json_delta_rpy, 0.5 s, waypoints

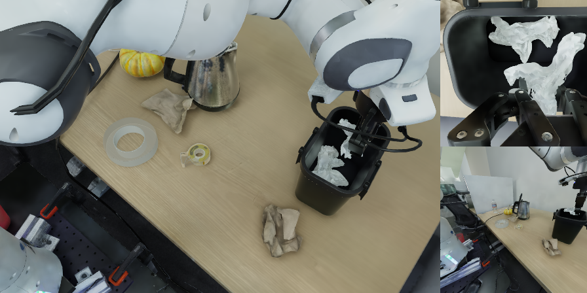R 588 -399 173, -1 -8 -100, 100 6 -1, 35. Camera 122 -419 805, 40 32 -86, 62 -78 0

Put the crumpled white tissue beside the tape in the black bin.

{"arm": {"position": {"x": -0.5, "y": 2.2, "z": -88.3}, "rotation": {"roll": -0.1, "pitch": -0.2, "yaw": 0.0}, "grip": 0.00}}
